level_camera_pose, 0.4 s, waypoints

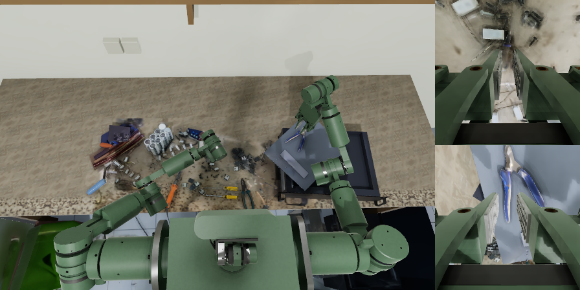R 403 1066 544, 0 100 0, 54 0 -84, 22. L -19 1264 468, 0 100 9, -100 0 2, 13. Camera 1283, 2 92 40, 100 -2 0
R601766386500600500554500416022 L495816367500600509400500502013

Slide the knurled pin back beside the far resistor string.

R601766386500600500554500416024 L495816365500600509400500502012
